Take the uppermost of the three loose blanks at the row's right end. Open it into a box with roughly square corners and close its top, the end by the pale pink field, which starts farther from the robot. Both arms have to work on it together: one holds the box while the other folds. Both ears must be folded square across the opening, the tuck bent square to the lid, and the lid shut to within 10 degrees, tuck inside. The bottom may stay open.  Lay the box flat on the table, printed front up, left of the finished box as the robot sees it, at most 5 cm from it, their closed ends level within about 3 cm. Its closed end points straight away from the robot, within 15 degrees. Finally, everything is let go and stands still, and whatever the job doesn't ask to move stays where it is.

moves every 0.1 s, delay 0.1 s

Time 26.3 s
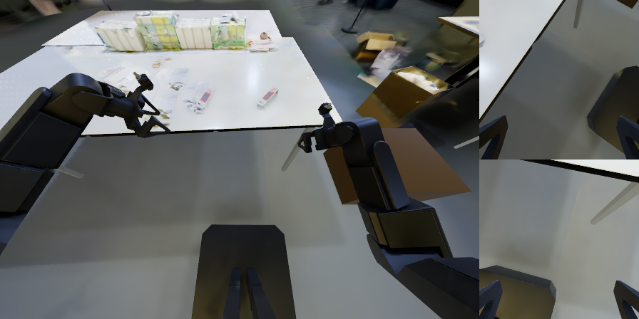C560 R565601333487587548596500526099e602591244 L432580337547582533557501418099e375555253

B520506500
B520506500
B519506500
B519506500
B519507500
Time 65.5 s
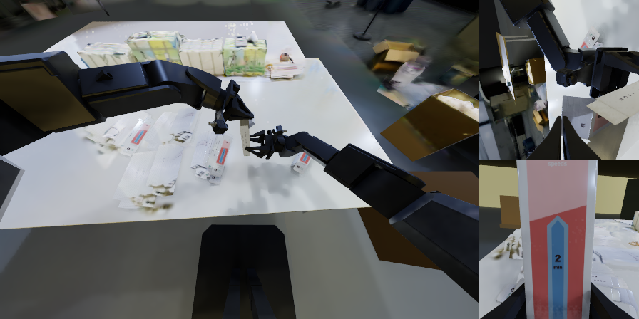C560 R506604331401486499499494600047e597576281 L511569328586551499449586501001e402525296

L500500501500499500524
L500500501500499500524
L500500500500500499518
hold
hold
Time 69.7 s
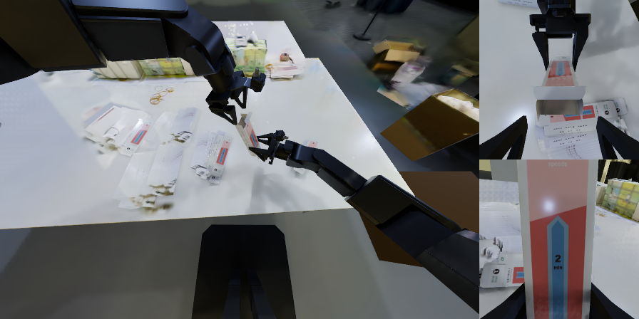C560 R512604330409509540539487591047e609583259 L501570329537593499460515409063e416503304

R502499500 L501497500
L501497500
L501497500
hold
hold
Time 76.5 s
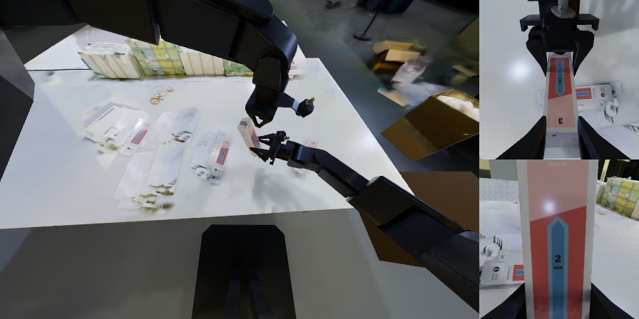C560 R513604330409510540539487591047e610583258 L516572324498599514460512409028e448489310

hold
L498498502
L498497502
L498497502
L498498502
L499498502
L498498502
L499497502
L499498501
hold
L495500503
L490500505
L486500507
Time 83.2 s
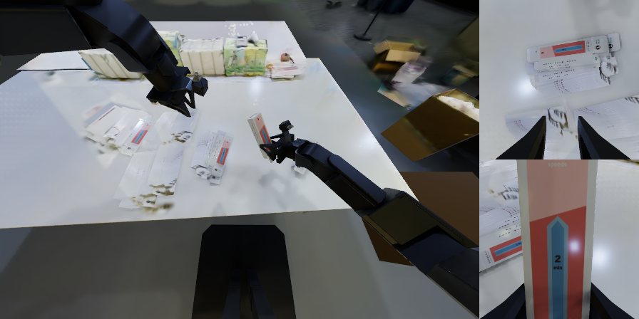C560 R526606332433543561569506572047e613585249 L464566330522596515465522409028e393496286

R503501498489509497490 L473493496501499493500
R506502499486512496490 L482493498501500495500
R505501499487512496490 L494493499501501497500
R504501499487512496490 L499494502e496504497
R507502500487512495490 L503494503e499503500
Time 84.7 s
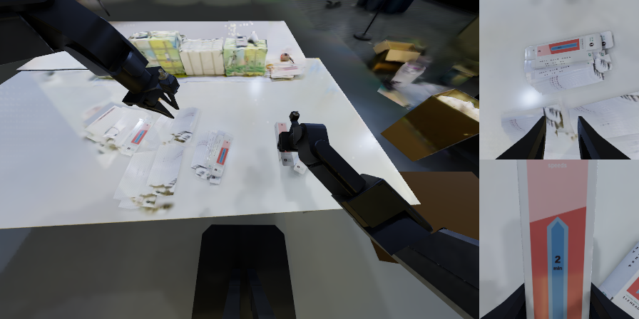C560 R547614333490592538600509503047e602588260 L455565327531594514467525409028e384501276

R511513501492506496490
R510514499493505496490e505487514
R507512501494504496490e506484518
R509509502495503495490
R509508502496504496490
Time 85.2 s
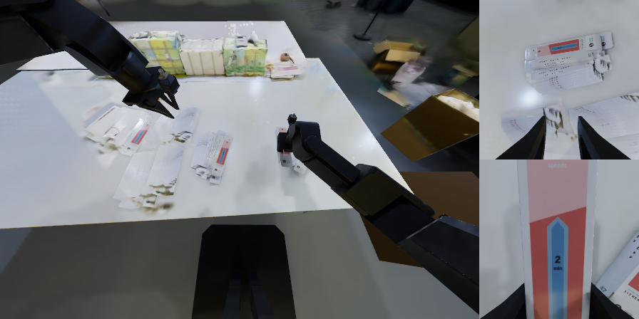C560 R549619333497596528600505495047e602583268 L455565327532594514467525409028e384501276

R506510500496503497490e504488512
R503509500497502498490e505485515
R506507502498501496490
R508506502498502497490
R505505500498501498490
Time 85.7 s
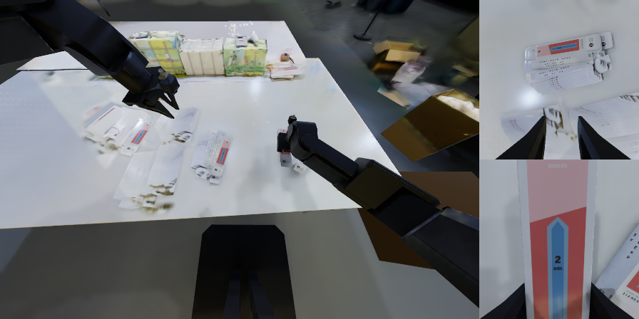C560 R550622333500597525600503491047e603580272 L455565327532594514467525409028e384501276

R503503500
R503502500
R502502500
R503502500
R502501501
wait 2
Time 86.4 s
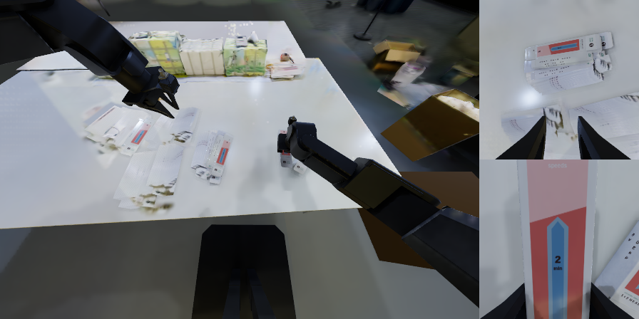C560 R551623333501597524599501490047e603580272 L455565327532594514467525409028e384501276

hold
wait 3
R500504500
R500508500
R500515498
R500517498e502496503
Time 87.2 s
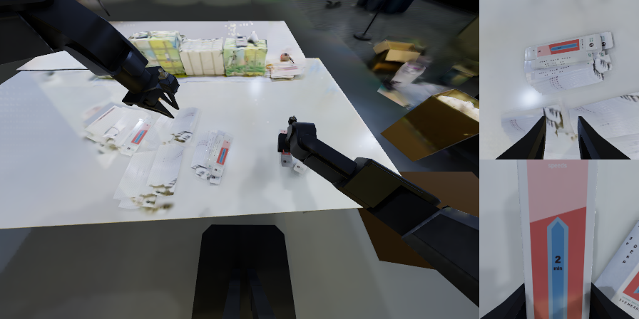C560 R552624335502597525599500490047e603580272 L455565327532594514467525409028e384501276

R500516495e503493505
R501512497
R505505504
R504506502
R502506500
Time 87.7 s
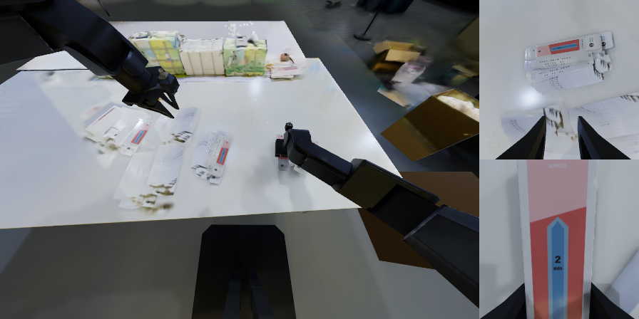C560 R550631333502597523600500491047e603579273 L455565327532594514467525409028e384501276

R501507499e502495503
R500507499e502495504
R503504500
R503501502
R503502502
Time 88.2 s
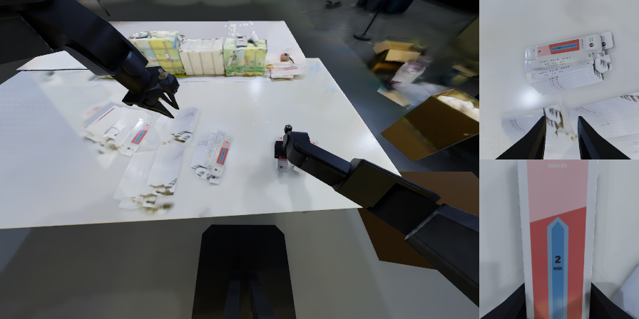C560 R550634333501597522599501490047e603579274 L455565327532594514467525409028e384501276

R502501502
hold
hold
hold
R500500500500500500516
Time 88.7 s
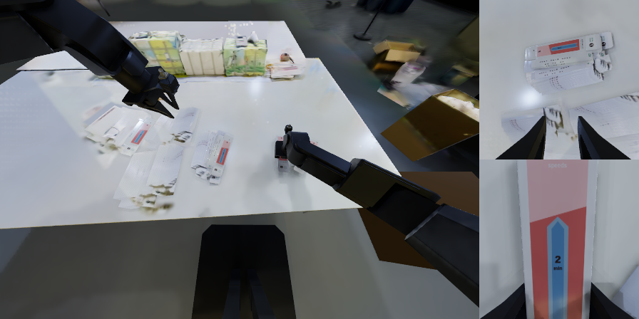C560 R551634333502597523599501490047e603579274 L455565327532594514467525409028e384501276

R500500499500500500516
R500500499500500500513
hold
hold
hold
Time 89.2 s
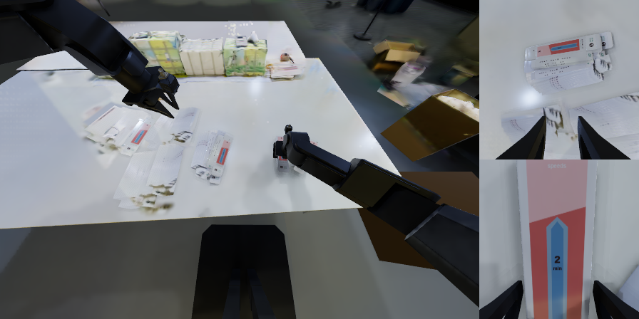C560 R551634333502597523599501490062e603578274 L455565327532594514467525409028e384501276

hold
R500497500
R500496500
R500492500
R501489500
R501483503501500500507
R501481503502499500506
R500476503502499500507e509480513
R500472501e510476516
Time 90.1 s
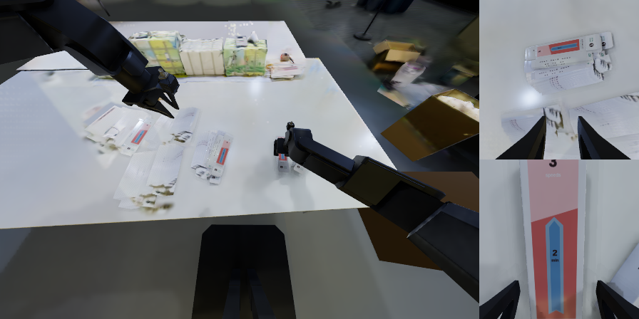C560 R551630333502598522599501488068e604576275 L455565327532594514467525409028e384501276

R500461504506498499500
R499457503508498500500
R497457499508498500500
R498456501509498500500e511470514
R497466500507498501500e509472514
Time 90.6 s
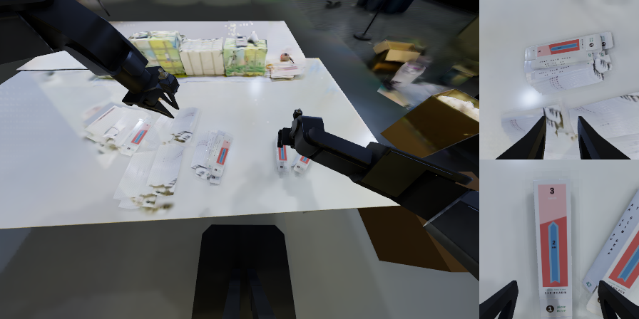C560 R552613334503595530599501487071e609567280 L455565327532594514467525409028e384501276

R499474501506498499500
R499489498503498499500
R498496497
R500498499
R501498499
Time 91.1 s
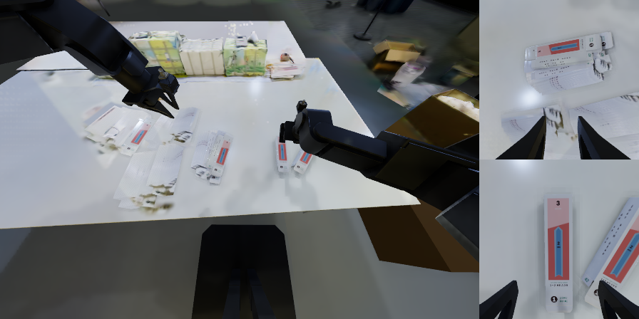C560 R551605334502593537599502489071e611560284 L455565327532594514467525409028e384501276

hold
hold
hold
R500498501
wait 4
R500504500498500500500
R500510500
R499522500495501500500
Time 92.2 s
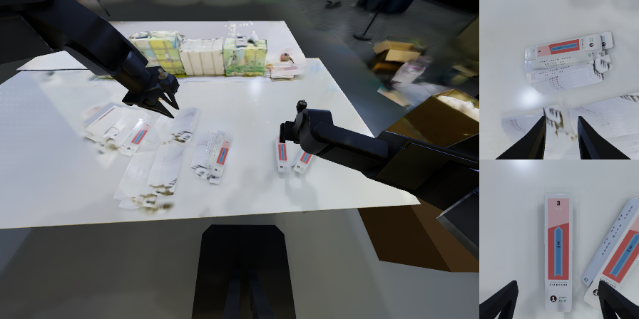C560 R551605334502593537600501491071e611560284 L455565327532594514467525409028e384501276

R498532498492501501500
R500541497491501500500
R496541497491501501500e490514498
R497527498494502501500e492506502
R499521500497501499500
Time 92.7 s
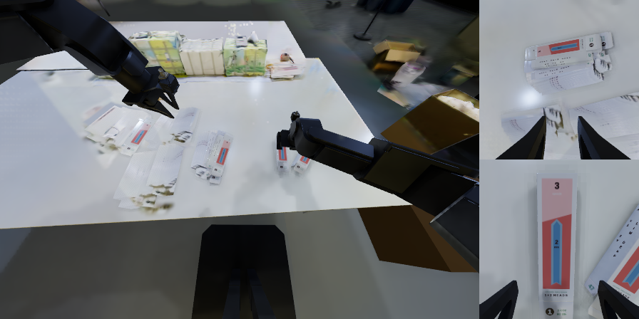C560 R552618334502596527600501491071e609564282 L455565327532594514467525409028e384501276

R497523499497500500500
R496523497496500501500
R496522494496501501500
R498517498
R497515499
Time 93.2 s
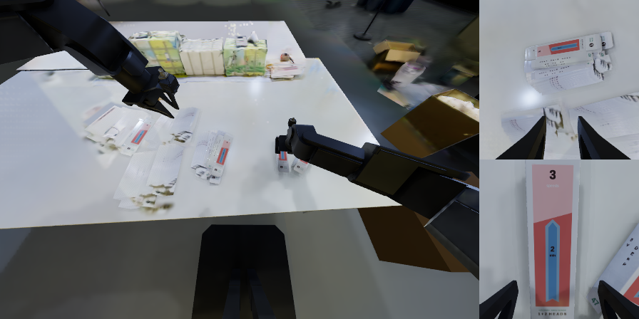C560 R552626334503597525600499491071e608567281 L455565327532594514467525409028e384501276

R496512497
R496511496499501501495
R495511497499500501495
R495513496
R496512497
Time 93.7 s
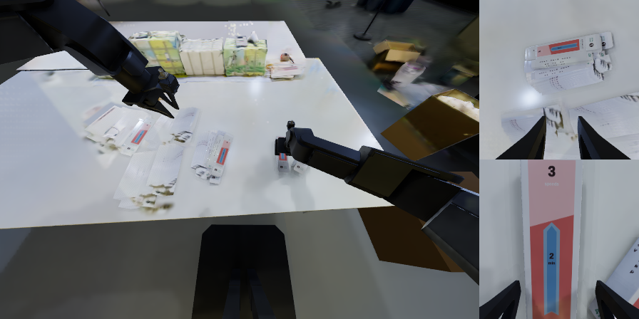C560 R552630334503597525600499491066e607569280 L455565327532594514467525409028e384501276

R496511497
R496510497
R495508496
R495506496
R495504497
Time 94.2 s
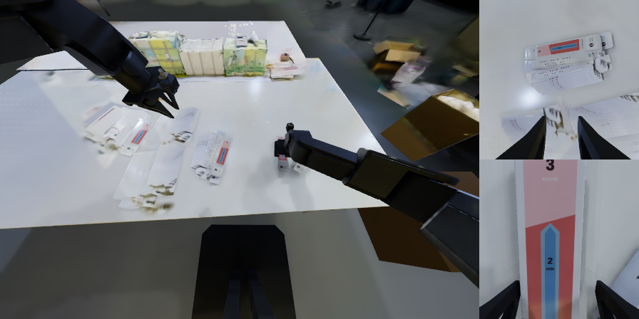C560 R552632334503597525600499491066e606570280 L455565327532594514467525409028e384501276

R495504497
R496504497
R497504497
R499502499
hold
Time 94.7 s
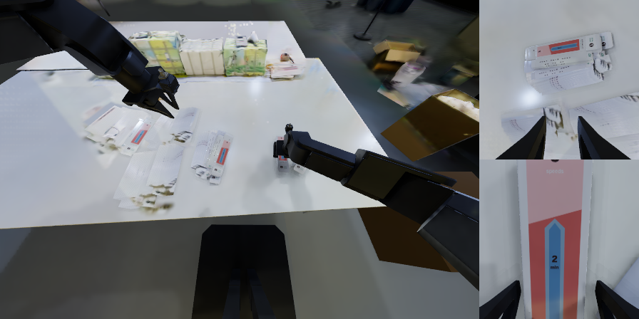C560 R551633334503597524600499491066e606571280 L455565327532594514467525409028e384501276

hold
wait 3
R499500500500500500490
R498501500500500500490
R498501500500500500473
R499501500500501500479
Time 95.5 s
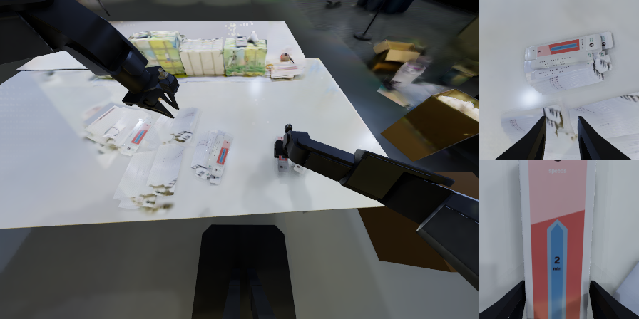C560 R551634334502597523600500491051e605571280 L455565327532594514467525409028e384501276

R501501499500501500488
R500500499500500500488
R501500499500500500488
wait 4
R501499499
R501497499
R501496497
R503495496500502500490
R503495494500503500490
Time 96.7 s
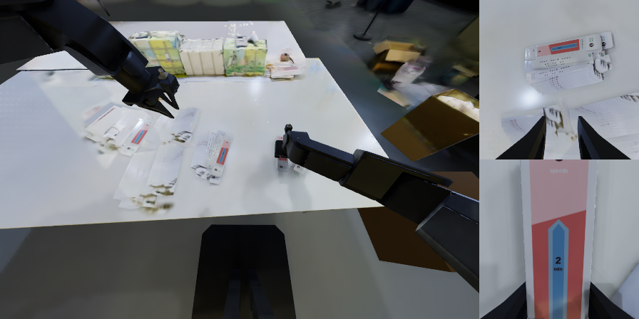C560 R550634334502597523599500489047e605572279 L455565327532594514467525409028e384501276

R504496493500503500490
R505497495
R506497496501502500490
R507498496501503499490
R505498497
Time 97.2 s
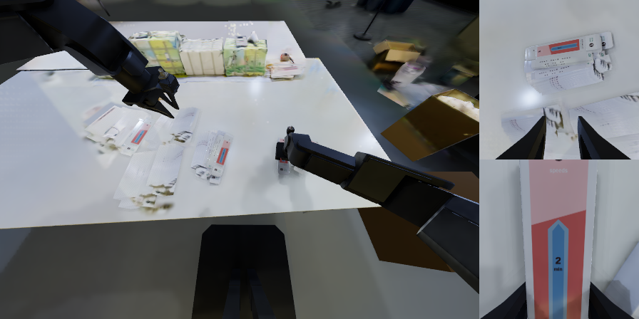C560 R551634330503597522599501484047e606572278 L455565327532594514467525409028e384501276

R503500499
R504501500
R504502500
R504503500
R503502500
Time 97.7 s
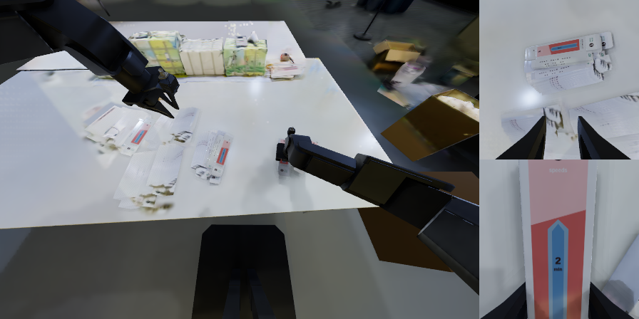C560 R552634329503597523599501484047e606573277 L455565327532594514466525409028e384501276

R502501499
R502501499
R502501499
R502501500
R502501500
R502501500
R502501500
R502500500500501500516
R502500500500501500516
R502501500500500500513
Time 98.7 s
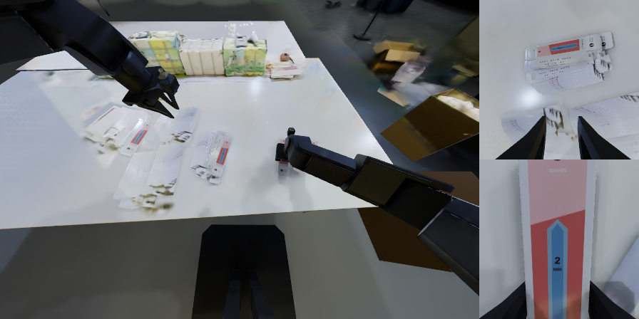C560 R551634329503597523599501484054e606573277 L455565327532594514467525409028e384501276

R502497503
R502496503
R502496503
R500497502
R499496501
